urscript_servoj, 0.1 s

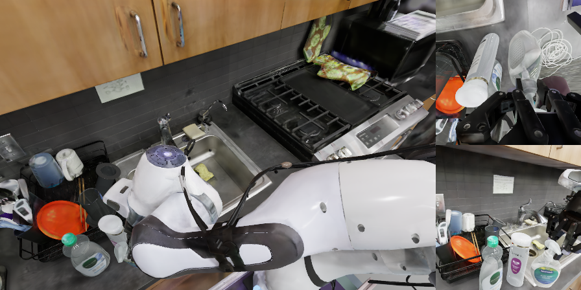R joints 34 -43 19 -161 36 138 -54, 225 336 343, 9 39 -92, -99 15 -4, 29. Camera -93 278 972, 58 -37 -72, -54 -84 0
servoj([0.5991, -0.7530, 0.3293, -2.8180, 0.6256, 2.4020, -0.9353])
rq_move(173)

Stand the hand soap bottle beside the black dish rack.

servoj([0.6116, -0.5825, 0.4087, -2.7101, 0.6621, 2.4797, -0.8674])
rq_move(255)
